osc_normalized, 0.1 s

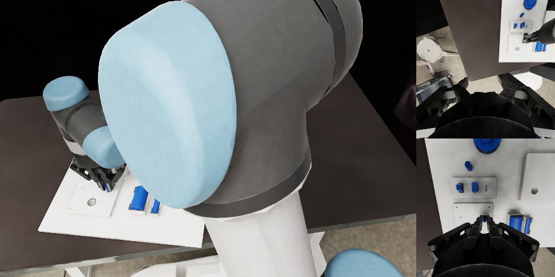R 373 178 42, 0 -1 -100, -26 -96 1, 11. L 299 430 251, 0 0 -100, -26 -96 0, 85. Camera -127 -14 708, 67 -8 -74, -15 -99 -2

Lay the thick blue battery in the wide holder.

[0.000, 0.000, 0.000, 0.000, 0.000, 0.000, 0.93, 0.000, 0.000, 0.000, 0.000, 0.000, 0.000, -0.99]
